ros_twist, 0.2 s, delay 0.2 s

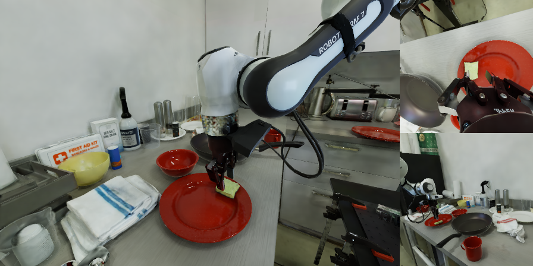R 546 208 68, -7 -13 -99, 17 98 -14, 49. Camera 419 585 356, 46 -82 -34, -87 -48 -1

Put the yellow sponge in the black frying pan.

twist: {linear: {x: -0.017, y: -0.022, z: 0.013}, angular: {x: -0.20, y: 0.09, z: 0.00}}
gripper: {position: 0.076}
